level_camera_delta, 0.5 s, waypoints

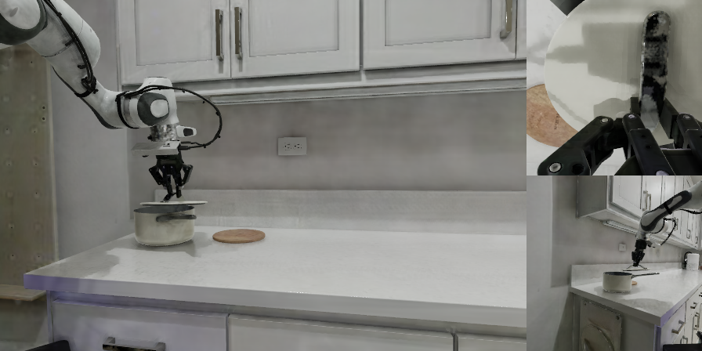R -277 103 1051, 6 97 22, -98 2 20, 22. Camera 276, 0 5 100, 100 1 0

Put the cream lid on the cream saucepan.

R496492506503499502479
